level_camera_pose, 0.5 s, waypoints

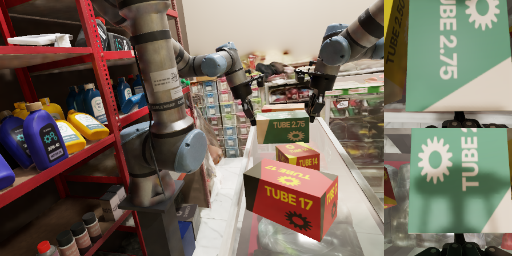R 408 275 833, -26 96 7, 29 0 96, 0. L 210 275 892, 25 96 -8, -28 0 -96, 0. Camera 405, -4 28 96, 99 15 0
R602569458474596507529500596000 L553569473525596492472500404000

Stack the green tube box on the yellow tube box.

R607546477474596510537500593000 L561546496526596490464500407000
